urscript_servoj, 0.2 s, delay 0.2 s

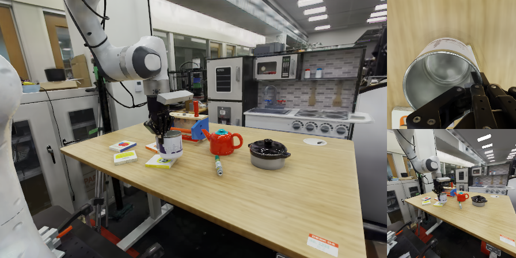R joints 14 6 -5 -140 1 145 -79, 475 72 107, -3 -1 -100, -100 7 2, 6. Camera -20 -415 348, 79 55 -29, 55 -83 -6
servoj([0.2446, 0.1027, -0.0903, -2.4434, 0.0260, 2.5353, -1.3827])
rq_move(239)

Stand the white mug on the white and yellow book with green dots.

servoj([0.2755, 0.0561, -0.0536, -2.5247, 0.0242, 2.6011, -1.4409])
rq_move(255)
